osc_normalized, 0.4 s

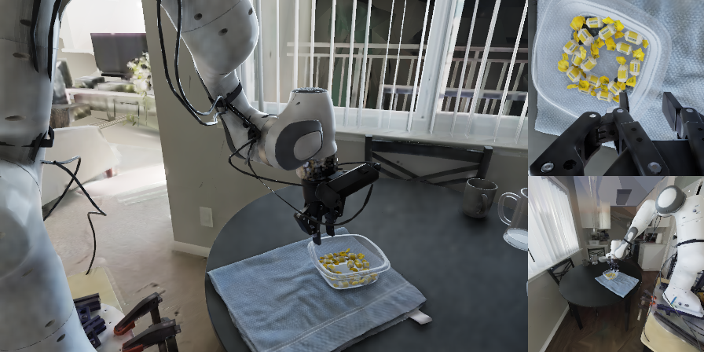R 570 -8 131, 16 -6 -99, -99 -2 -16, 36. Camera 62 -502 602, 51 75 -42, 82 -57 0

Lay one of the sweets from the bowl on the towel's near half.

[0.215, -0.098, -0.009, -0.044, 0.065, 0.422, 0.15]
